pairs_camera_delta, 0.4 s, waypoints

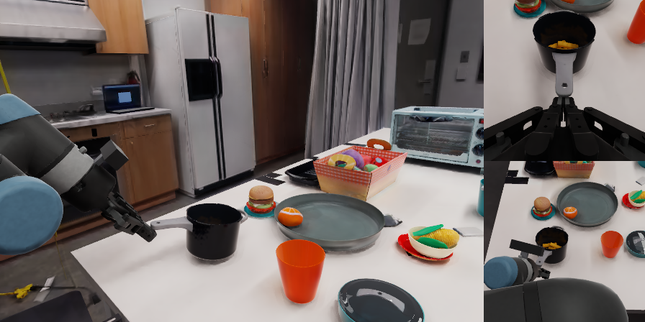R -179 131 554, 55 67 49, 48 22 -85, 1. Camera 356, -5 -96 -27

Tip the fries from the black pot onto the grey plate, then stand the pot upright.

position x=-7 y=+14 z=+0 rotation rx=-0.1 ry=+0.0 rz=+0.0 grip=-1
